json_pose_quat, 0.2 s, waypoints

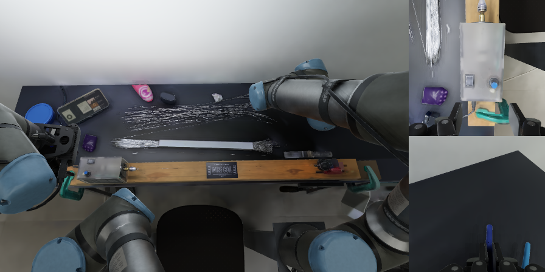R 454 -507 35, 40 -63 -67, -62 -72 30, 9. L 237 342 189, 1 1 -100, -100 0 -1, 54. Camera 75 -2 775, 37 -2 -93, -2 -100 1
{"right": {"position": [0.454, -0.507, 0.035], "rotation": [0.265, 0.875, -0.263, 0.308], "gripper": 0.009}, "left": {"position": [0.237, 0.342, 0.189], "rotation": [0.004, -0.707, 0.708, -0.001], "gripper": 0.054}}

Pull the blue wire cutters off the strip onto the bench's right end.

{"right": {"position": [0.454, -0.507, 0.031], "rotation": [0.265, 0.875, -0.263, 0.307], "gripper": 0.000}, "left": {"rotation": [0.004, -0.707, 0.707, -0.001]}}
